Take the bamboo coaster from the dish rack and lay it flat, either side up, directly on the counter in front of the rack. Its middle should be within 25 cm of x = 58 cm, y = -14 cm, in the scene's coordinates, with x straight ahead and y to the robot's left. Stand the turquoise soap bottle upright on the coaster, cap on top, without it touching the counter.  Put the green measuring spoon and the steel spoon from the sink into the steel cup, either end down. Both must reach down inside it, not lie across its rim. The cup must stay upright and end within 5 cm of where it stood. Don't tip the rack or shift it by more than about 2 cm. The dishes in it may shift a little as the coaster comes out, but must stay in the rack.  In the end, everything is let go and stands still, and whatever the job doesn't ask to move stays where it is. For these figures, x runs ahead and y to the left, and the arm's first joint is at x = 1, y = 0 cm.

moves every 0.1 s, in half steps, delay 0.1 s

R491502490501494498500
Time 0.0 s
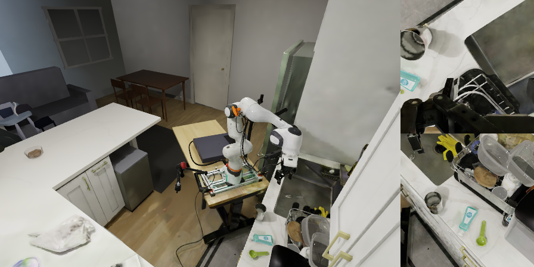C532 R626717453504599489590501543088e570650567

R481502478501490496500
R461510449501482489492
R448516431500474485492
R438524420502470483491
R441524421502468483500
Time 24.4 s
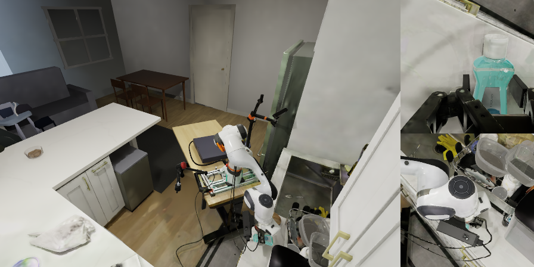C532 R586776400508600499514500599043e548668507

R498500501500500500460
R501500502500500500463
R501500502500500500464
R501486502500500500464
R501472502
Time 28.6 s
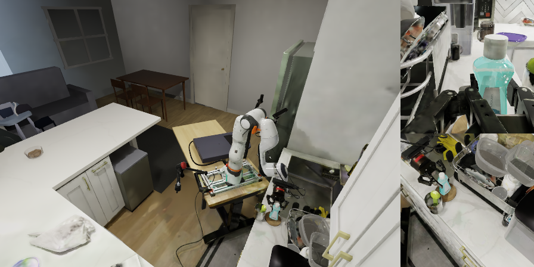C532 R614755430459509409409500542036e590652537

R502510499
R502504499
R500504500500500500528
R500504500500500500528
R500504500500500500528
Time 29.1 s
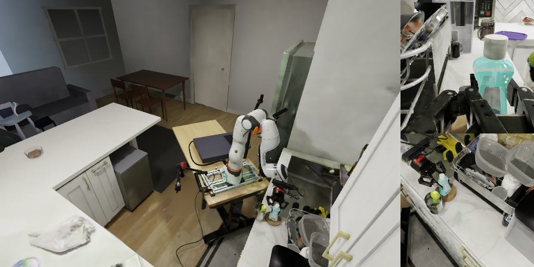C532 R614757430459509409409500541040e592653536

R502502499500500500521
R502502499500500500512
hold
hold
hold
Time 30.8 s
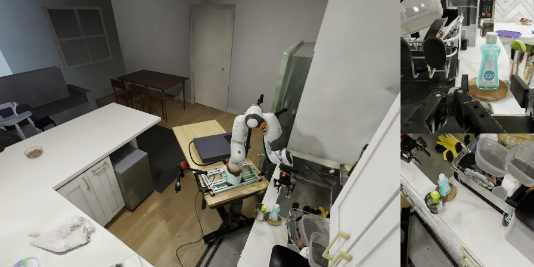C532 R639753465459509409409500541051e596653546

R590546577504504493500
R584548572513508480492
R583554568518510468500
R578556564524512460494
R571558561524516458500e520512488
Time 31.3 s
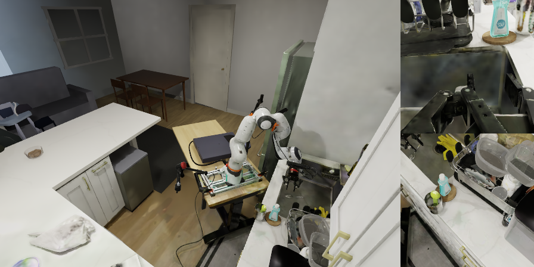C532 R661766482458526413412513546043e611658549

R570562557526520458494e520512484
R568562552526522458500
R566562550526524460494
R563562555528526459500
R563564549529528461495
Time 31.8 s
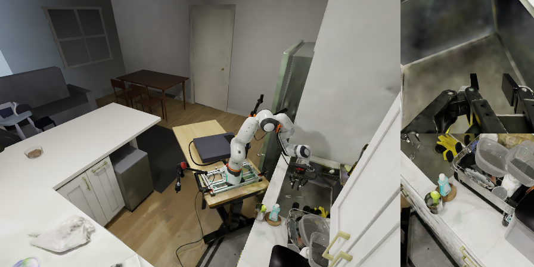C532 R681784499461565435436532570033e617661547

R561564547529530463500
R559566550530532465495
R562566551530534467500
R558570546531534471500
R561572547532534473500
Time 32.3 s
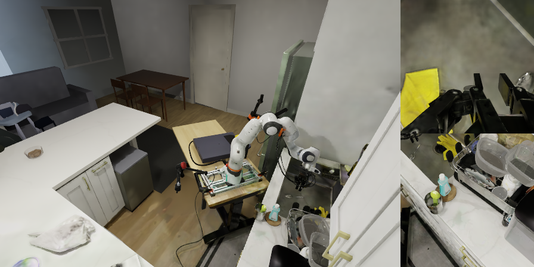C532 R695800511470588463468527591027e623666543

R559574548530534475500
R556574547531534477500
R546568539526528482500
R537558529522522488500
R522536519515514494500
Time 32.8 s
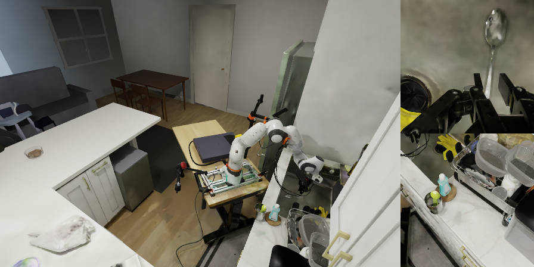C532 R710821522484599496502504600027e632675536

R513520511509508495500
R503504503
hold
hold
hold
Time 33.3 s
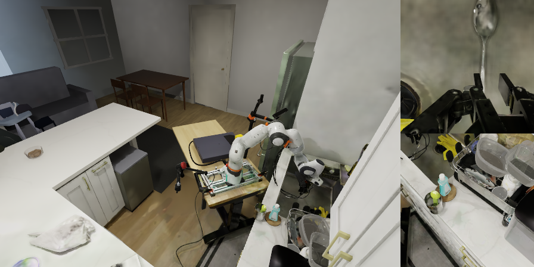C532 R711823524486599500506500600027e634679534

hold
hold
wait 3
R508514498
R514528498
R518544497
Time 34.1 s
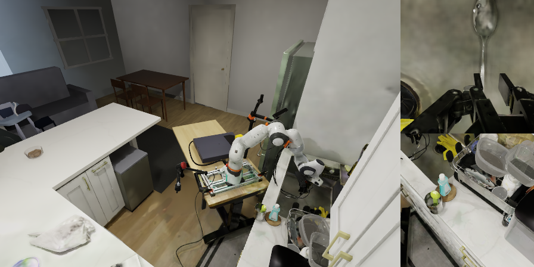C532 R712825524486599501506500600027e635680533

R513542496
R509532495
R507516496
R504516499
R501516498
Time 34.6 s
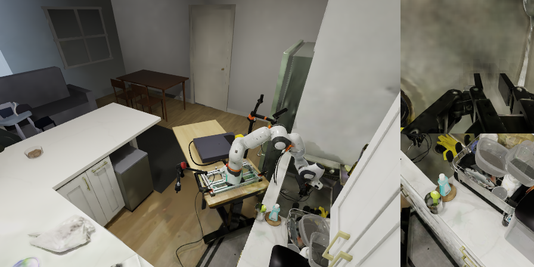C532 R714832523486599501506499600027e639686532

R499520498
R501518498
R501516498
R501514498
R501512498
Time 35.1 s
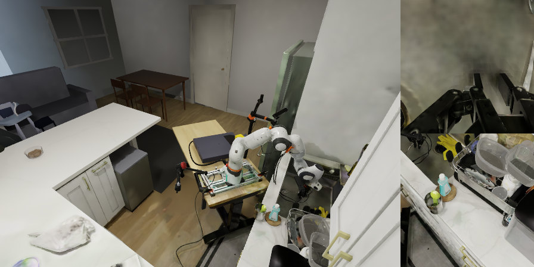C532 R713837523486599501506499600027e640688532

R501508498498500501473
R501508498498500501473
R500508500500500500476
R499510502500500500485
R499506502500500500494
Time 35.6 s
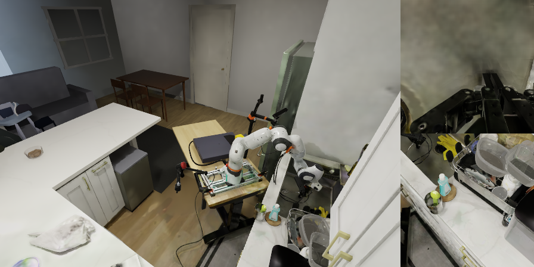C532 R714837523486599501506500600000e640688532

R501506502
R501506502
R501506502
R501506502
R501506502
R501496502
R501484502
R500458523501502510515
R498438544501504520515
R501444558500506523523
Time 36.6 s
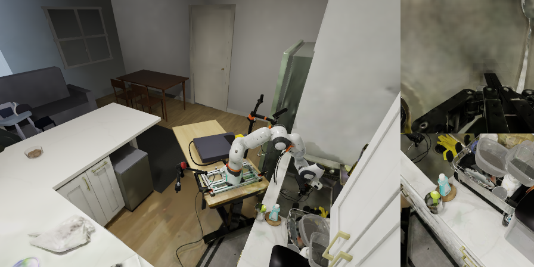C532 R713829527480598502507499600012e640686533

R503462555500506521514
R499488535502504514511
R503492520500502508505
R501498504
hold
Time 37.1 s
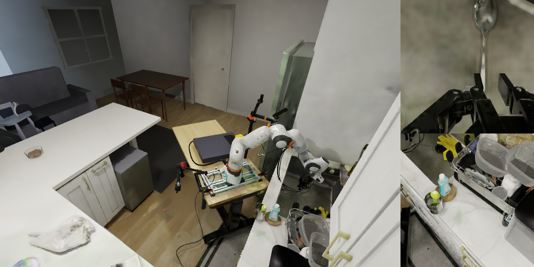C532 R713823536469595504510500599026e640685537

hold
hold
hold
hold
hold
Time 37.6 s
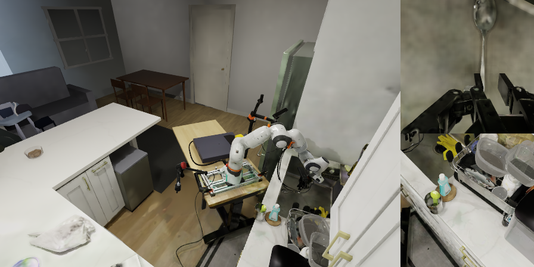C532 R714824536469595503510500599026e641686537

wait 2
R498516501
R494530502500502500500
R492542500
R494536500
R494528500
R496516501
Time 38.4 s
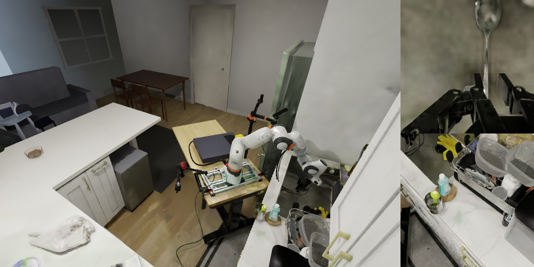C532 R712832536469595503511500599026e643689537

R496514501
R496514501
R496516501
R496516499
R498512501
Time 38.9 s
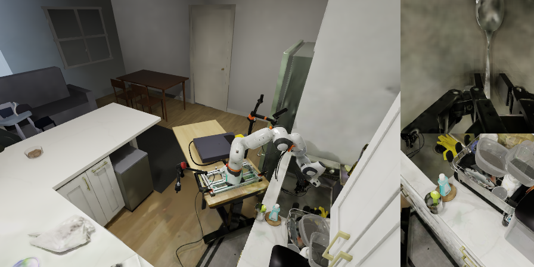C532 R711835537469595503511500599026e644691537

R498510501
R498510501
R498512501500502500474
R498512501500502500474
R498512501500500500477
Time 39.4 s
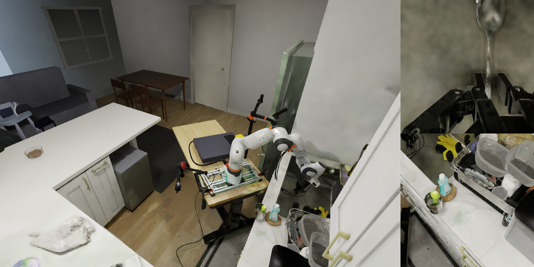C532 R711836537469595503512501599015e644691537

R498512499502500499486
R497512505502500499494
R497512505502500499495
R497512505502500499495
R497512505
R497512505
R497512505
R496504507
R494494510
R494450508502498493495
R497404503505498488495
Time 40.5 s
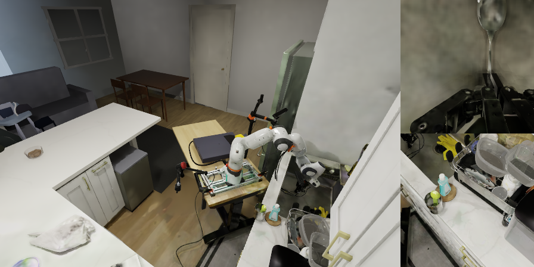C532 R710834537470595503511500599006e640687537

R493368496507498481495
R486370495509496479495
R482380495508494475495
R482378495509494473495
R478376487508494469495
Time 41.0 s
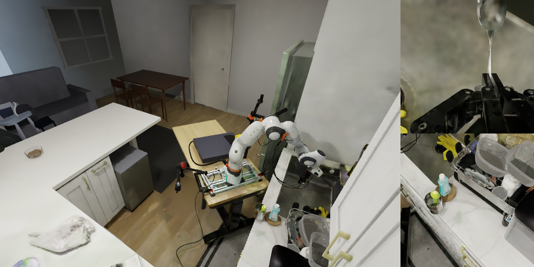C532 R709799535490599508506493600006e619666539

R472382483507494467495
R466390480507494465495
R466392480509494464495
R461398473509492464495
R458402470506492463495
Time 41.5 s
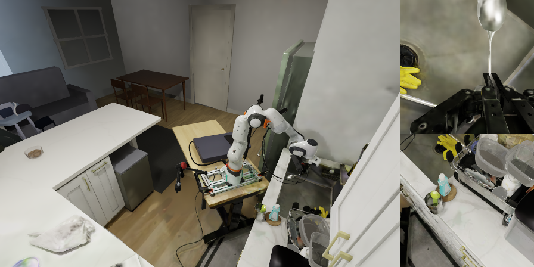C532 R703772530517598514498487599006e592652548

R454408463504494462495
R450412462504494462495
R443416460504492462495
R440418454503492460495
R434422448503494460495
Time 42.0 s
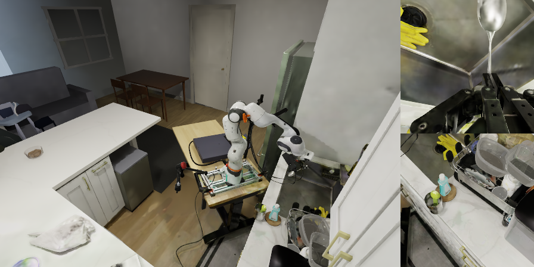C532 R690744517552583519485487598006e561651560

R431426446501494460495e403528531
R423434440501494460495e413532532
R420436435499496461495
R414444430500496463495
R414448430499496465495
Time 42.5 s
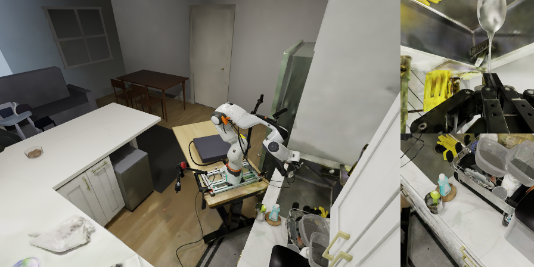C532 R672727502575562522478492597006e540658566

R409454426499496467495
R406456422498498469495
R405464420498498478495
R405468420498498486495
R403474419500498494495
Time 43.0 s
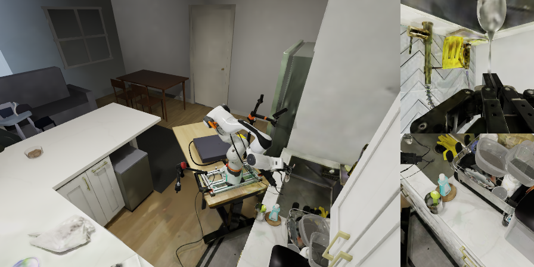C532 R646715479589540522476500597006e530663566

R402478415
R402484417
R404486417
R404490417
R402494415
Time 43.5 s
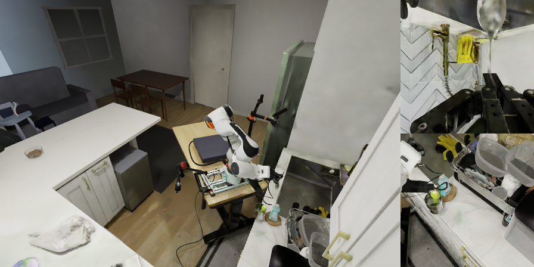C532 R622711459589539522476500597006e533661558

R409502419
R415506424
R434512441
R448516454
R470518475
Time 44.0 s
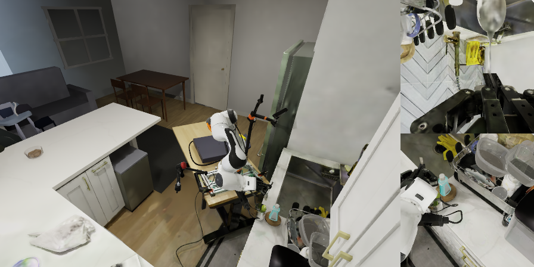C532 R599712440589539522476500597006e536659542

R484518486
R497508497
hold
hold
hold
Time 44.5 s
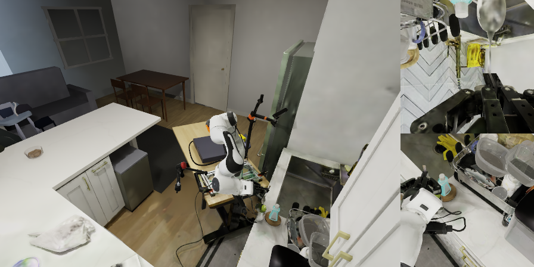C532 R597715438589539523475500597006e535661538

hold
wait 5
R493516496501500498495
R485532490503500495495
R483554492
R488562495
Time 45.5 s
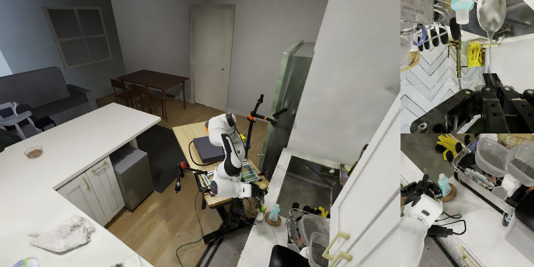C532 R595721437590536523476499597006e533663536

R493564498
R497562497
R497562497
R495564497
R497556497
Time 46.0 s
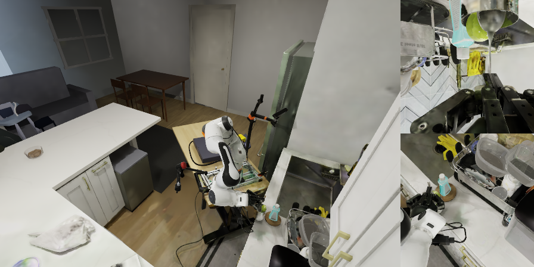C532 R594737436590537523475499597006e528667531

R497548497
R498528499
R496516499
R498504499500500500517
R498504499500500500517
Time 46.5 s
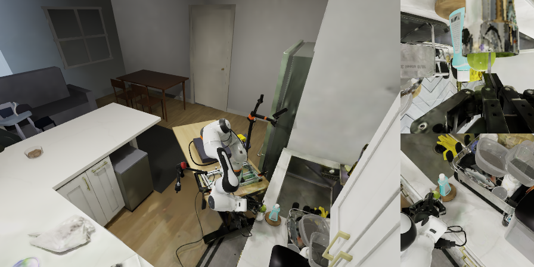C532 R594744436590537523475499597006e525670529

R499502498500500500515
R498502499500500500507
hold
hold
hold
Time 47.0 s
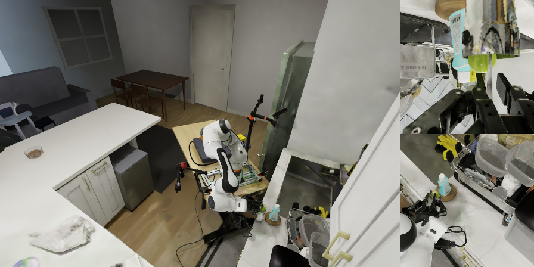C532 R593745436590537523476499597022e525670529

R489478499
R480458495
R469434494
R467428495
R472432495
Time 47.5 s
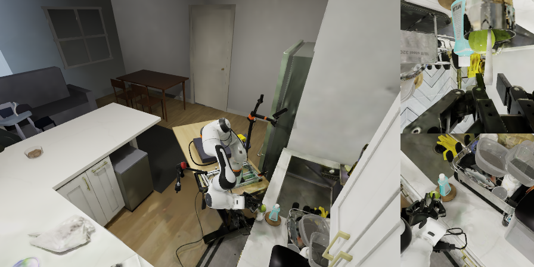C532 R588734434590537523475499597022e525669531

R474442497
R485464498
R491478498
R500492500
hold
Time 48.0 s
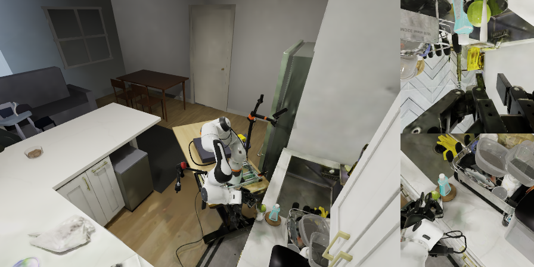C532 R584725433590537523475499597022e525669532

hold
hold
hold
hold
hold
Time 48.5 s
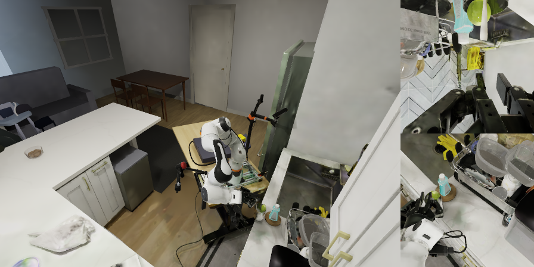C532 R584725433590537523475499597022e525668532

hold
hold
hold
hold
hold
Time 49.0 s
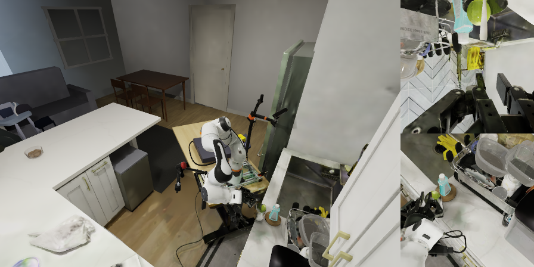C532 R584725434590537523475499597022e526668532

hold
hold
hold
hold
hold
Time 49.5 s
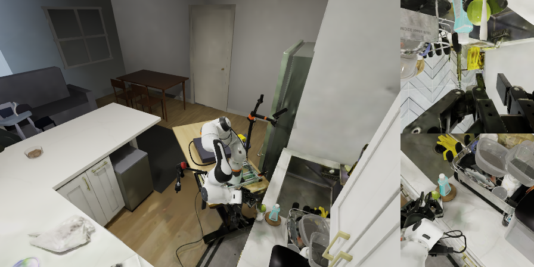C532 R584725434590537523475499597022e526668532

done
